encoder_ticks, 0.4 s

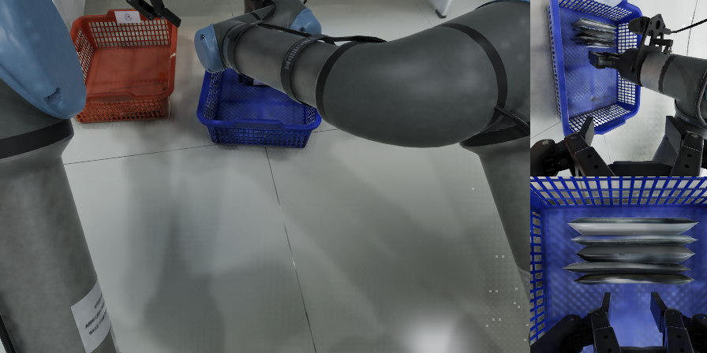R joints -59 -140 -63 -59 85 33, 786 -17 44, 18 -1 -98, -6 -100 0, 44. L joints -79 -123 -62 -98 47 18, 718 123 276, -4 -71 -71, -3 -70 71, 78. Camera 0 -3 703, 60 -2 -80, -1 -100 2
1376,461,1331,1378,3012,2427,44,1147,652,1338,929,2579,2256,78

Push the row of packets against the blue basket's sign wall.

1373,440,1334,1391,3013,2424,44,1147,652,1338,929,2579,2256,78
